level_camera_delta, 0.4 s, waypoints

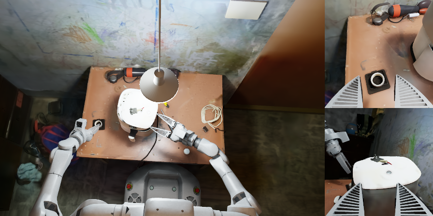R -14 1355 395, -85 17 50, 46 -22 86, 69. L -391 1476 410, 12 80 59, 98 0 -20, 67. Camera 1616, 1 94 33, 100 -2 0

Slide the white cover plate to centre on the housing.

R491496507501500500501 L500500500500500500501
